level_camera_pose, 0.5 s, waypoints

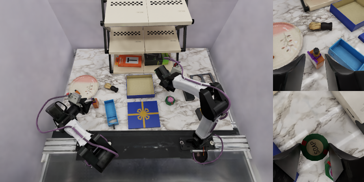R 219 860 550, 36 73 59, 85 1 -53, 53. L -289 797 403, 46 17 87, 89 -2 -46, 37. Camera 929, 0 86 51, 100 0 0
R555715387536573559585501447053 L428699351546517587589498454037

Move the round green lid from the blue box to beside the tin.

R557727388541571557582500442037 L428699351545517587589498454037
